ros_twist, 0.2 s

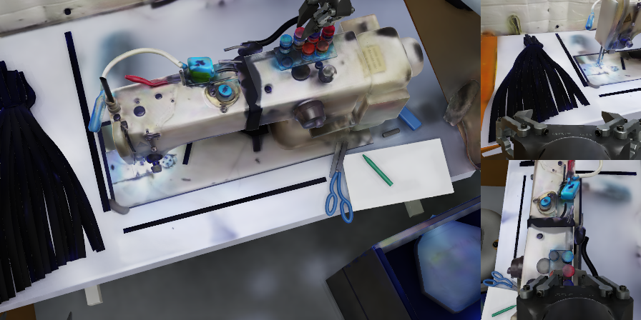R 592 -191 285, -1 31 -95, 100 3 0, 18. L 298 328 129, 77 -22 -59, -26 -96 2, 103. Camera 168 28 1095, 29 -8 -95, -27 -96 0

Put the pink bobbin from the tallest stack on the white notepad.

right_twist: {linear: {x: 0.001, y: -0.003, z: 0.068}, angular: {x: 0.00, y: 0.00, z: 0.00}}
right_gripper: {position: 0.009}
left_twist: {linear: {x: 0.000, y: 0.000, z: 0.000}, angular: {x: 0.00, y: 0.00, z: 0.00}}
left_gripper: {position: 0.103}
